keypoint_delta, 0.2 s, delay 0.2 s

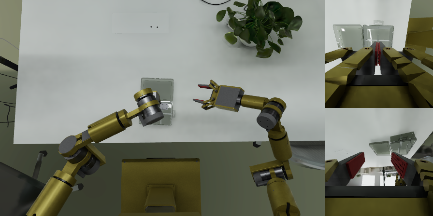R 159 1191 235, -71 65 26, -33 2 -94, 60. L -19 1215 163, 12 99 -1, -3 -1 -100, 1. Camera 1356, 0 99 14, 100 0 0

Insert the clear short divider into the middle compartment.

R500500500502500504499500496 L492521498506500506506500497
